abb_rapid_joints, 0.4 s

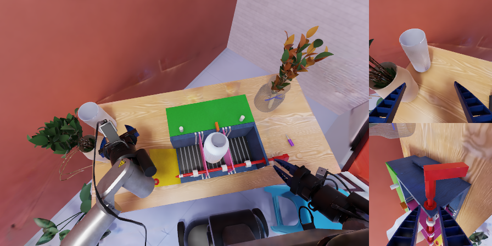R joints 51 -26 2 -142 -53 28 -25, 238 -205 163, 76 30 -58, -61 1 -79, 31. L joints -18 70 -28 -123 8 75 13, 471 399 240, 75 36 -56, 41 -91 -5, 87. Camera 199 138 895, 37 -2 -93, -19 -98 -5
T_ROB_R: MoveAbsJ [51.2,-26.4,2.5,-141.6,-52.8,28.4,-24.8], vmax, fine, tool0;
T_ROB_R: g_MoveTo 31.0;
T_ROB_L: MoveAbsJ [-17.9,69.8,-27.9,-122.7,7.9,74.8,12.7], vmax, fine, tool0;
T_ROB_L: g_MoveTo 87.0;

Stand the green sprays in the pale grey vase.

T_ROB_R: g_MoveTo 31.9;
T_ROB_L: MoveAbsJ [-7.4,67.5,-20.2,-119.7,-4.7,80.7,1.2], vmax, fine, tool0;
T_ROB_L: g_MoveTo 87.6;
